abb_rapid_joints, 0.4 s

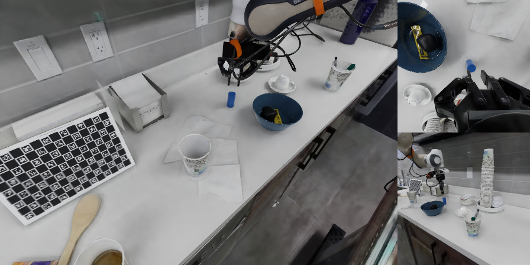R joints -12 31 23 -92 -15 123 60, 689 80 118, 3 0 -100, 70 72 3, 32. Camera 267 607 556, 52 -44 -73, -64 -77 1
MoveAbsJ [-12.3,31.2,22.8,-92.0,-14.5,122.7,60.0], vmax, fine, tool0;
g_MoveTo 31.6;

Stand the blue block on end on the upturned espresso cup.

MoveAbsJ [-11.7,33.4,22.1,-89.2,-14.9,120.4,60.2], vmax, fine, tool0;
g_MoveTo 31.7;
